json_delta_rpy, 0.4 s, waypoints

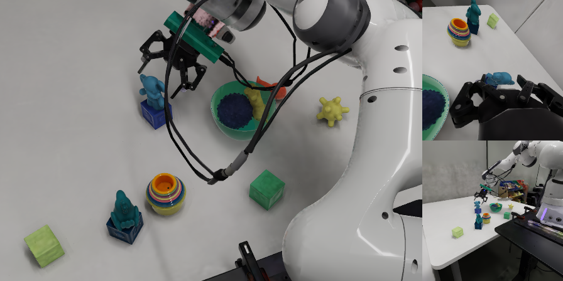R 663 102 125, -17 70 -69, 70 57 42, 88. Camera -180 300 1135, 53 -21 -82, -37 -93 0

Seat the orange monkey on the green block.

{"arm": {"position": {"x": -0.7, "y": -14.2, "z": 12.8}, "rotation": {"roll": 0.5, "pitch": -0.9, "yaw": 1.0}, "grip": 0.99}}
